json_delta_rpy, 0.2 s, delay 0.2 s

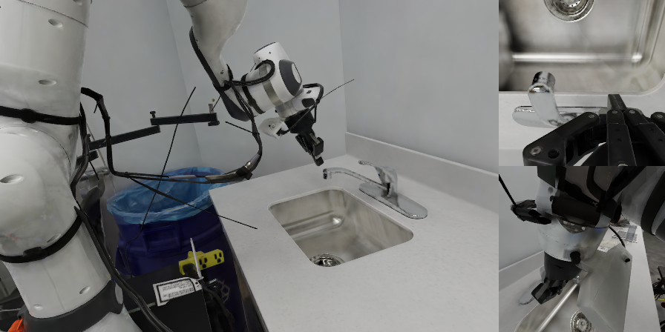R 580 303 149, 32 -1 -95, 1 100 -1, 0. Camera 190 -454 441, 23 92 -31, 94 -29 -16

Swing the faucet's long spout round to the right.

{"arm": {"position": {"x": -4.5, "y": -22.8, "z": -3.3}}}
